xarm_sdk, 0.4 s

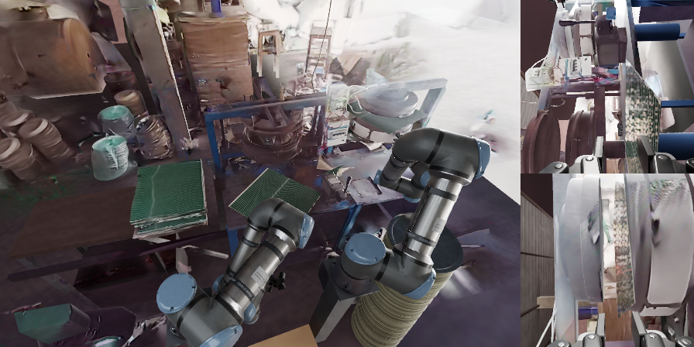R 509 -785 276, 99 -17 0, 0 0 -100, 27. L 203 -70 50, 78 -63 0, 0 0 -100, 34. Camera -334 135 1013, 70 -17 -69, -23 -97 0
right.set_servo_cartesian([509.5, -784.9, 275.8, -90.3, 0.0, -99.8])
right.set_gripper_position(263)
left.set_servo_cartesian([202.9, -70.1, 49.8, -90.1, 0.3, -129.1])
left.set_gripper_position(330)

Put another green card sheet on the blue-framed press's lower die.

right.set_servo_cartesian([509.5, -784.9, 275.5, -90.3, 0.0, -99.8])
left.set_servo_cartesian([228.7, -91.0, 2.2, -90.1, 0.2, -129.1])
left.set_gripper_position(327)
